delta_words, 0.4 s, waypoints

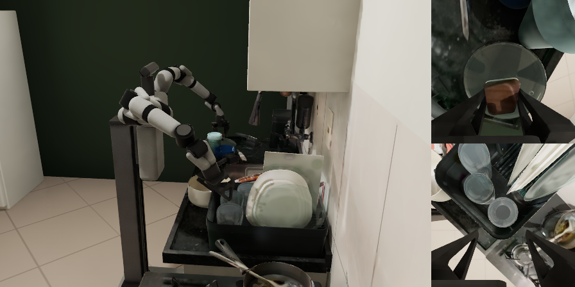R 17 621 1200, 32 91 26, 63 0 -78, 89. L 34 788 2282, 4 98 -20, -97 -1 -24, 51. Camera 847, 0 34 94, 100 0 0

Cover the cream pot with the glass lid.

R right 0 tipaway 0 open 1 L right 7 up 140 away 21 tipaway 0 close 9
